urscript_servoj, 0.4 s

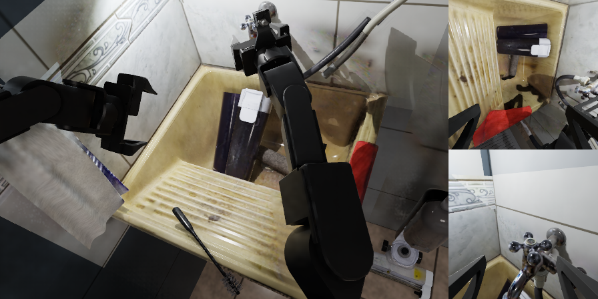R joints -90 -1 61 -32 -69 13 14, 747 84 555, 73 68 1, 68 -73 -1, 79. L joints -16 -171 8 95 -91 34 10, 471 201 545, 57 -2 -82, 82 2 57, 99. Camera 211 -217 986, 44 41 -80, 43 -88 -21
servoj([-1.5636, -0.0120, 1.0724, -0.5557, -1.2035, 0.2284, 0.2445]) # right
rq_move(52) # right
servoj([-0.2863, -2.9924, 0.1413, 1.6592, -1.5834, 0.6016, 0.1724]) # left
rq_move(3) # left

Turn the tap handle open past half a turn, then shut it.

servoj([-1.5661, -0.0530, 1.0816, -0.5523, -1.1953, 0.1952, 0.2332]) # right
rq_move(86) # right
servoj([-0.2868, -2.9984, 0.1443, 1.6596, -1.5756, 0.6006, 0.1754]) # left
